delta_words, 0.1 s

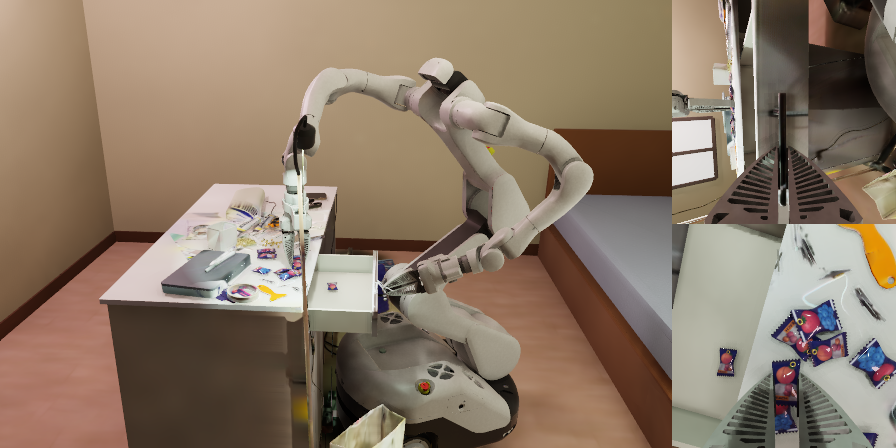R -127 775 1762, 0 100 0, -98 0 -21, 29. L 162 834 1684, -93 37 7, 37 93 -3, 9. Camera 896, 0 34 94, 100 0 0

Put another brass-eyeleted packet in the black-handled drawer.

R up 6 tipaway 0 close 3 L right 0 tipaway 0 close 4
